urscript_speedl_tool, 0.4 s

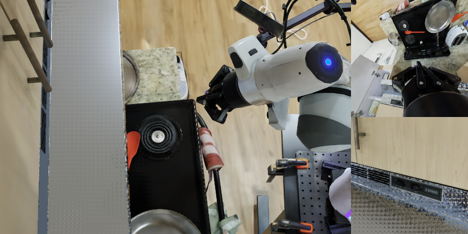R 61 991 472, -53 82 19, -21 9 -97, 0. Camera 1781, 0 92 40, 100 0 0

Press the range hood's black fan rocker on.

speedl(in_tool([-0.276, -0.079, -0.054, -0.06, -0.60, 0.11]), a=5)
rq_move(255)
